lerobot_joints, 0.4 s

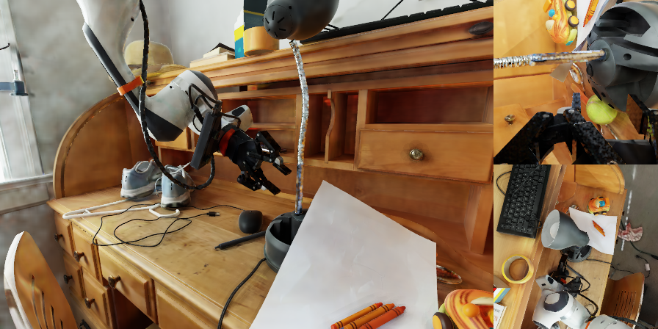R joints 10 43 -9 -98 -69 118 44, 665 -167 134, 10 -87 -48, -6 48 -88, 51. Camera 276 -481 277, 67 71 -21, 73 -69 -2
{"j1.pos": 10.2, "j2.pos": 42.6, "j3.pos": -8.9, "j4.pos": -98.1, "j5.pos": -68.5, "j6.pos": 117.8, "j7.pos": 44.4, "grip.pos": 57}

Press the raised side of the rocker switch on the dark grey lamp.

{"j1.pos": 12.7, "j2.pos": 37.7, "j3.pos": -8.9, "j4.pos": -104.2, "j5.pos": -70.1, "j6.pos": 116.2, "j7.pos": 46.9, "grip.pos": 100}
